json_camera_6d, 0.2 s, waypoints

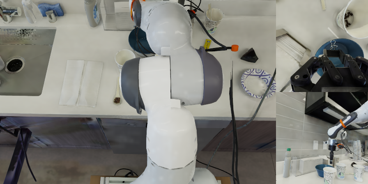R 105 -256 1071, -1 43 90, -75 60 -29, 31. Camera 954, -1 -45 -89
{"arm": {"position": [0.105, -0.256, 1.071], "rotation": [0.667, 0.675, -0.316, -0.745, 0.599, -0.293], "gripper": 0.031}}

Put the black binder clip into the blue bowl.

{"arm": {"position": [0.052, -0.275, 1.088], "rotation": [0.628, 0.692, -0.356, -0.778, 0.564, -0.277], "gripper": 0.000}}
